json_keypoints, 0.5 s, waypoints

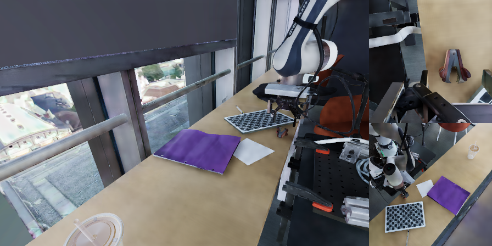R 426 -194 61, 0 2 -100, 100 -9 0, 70. Camera 325 586 414, 58 -70 -42, -80 -60 -9
{"arm": {"points": [425.8, -195.7, 180.6, 381.0, -190.0, 60.6, 470.8, -197.8, 60.6]}}

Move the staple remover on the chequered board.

{"arm": {"points": [432.5, -200.0, 146.6, 387.0, -196.3, 26.9, 476.4, -203.9, 26.3]}}
